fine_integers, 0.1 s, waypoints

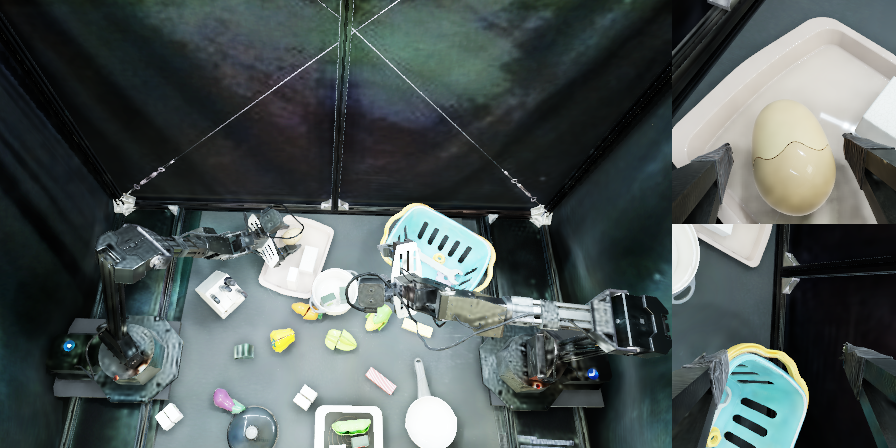R 156 -98 292, 60 43 -68, 73 7 68, 59. L 335 115 21, 42 -73 -53, -86 -50 2, 60. Camera -224 22 1237, 44 -2 -90, 2 -100 3
15599,-9792,29225,16508,21186,11240,5925,33490,11510,2099,20779,-11791,11322,5968

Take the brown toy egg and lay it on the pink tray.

15622,-9782,29271,16568,21125,11125,6036,33463,11480,2331,20702,-11777,11388,6014
